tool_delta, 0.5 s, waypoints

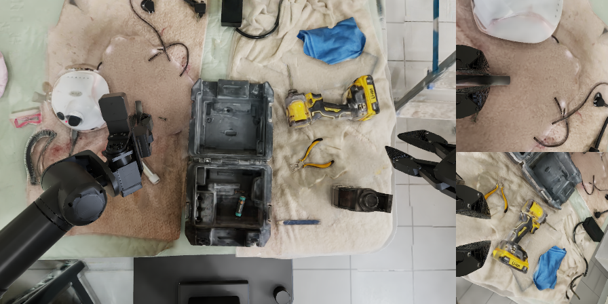R 373 672 71, -37 82 43, 76 0 65, 33. L -189 845 153, -7 82 57, 99 0 12, 15. Camera 860, 4 100 8, 100 -4 0

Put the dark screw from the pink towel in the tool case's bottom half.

R500500500500500500501 L513502481502498495519
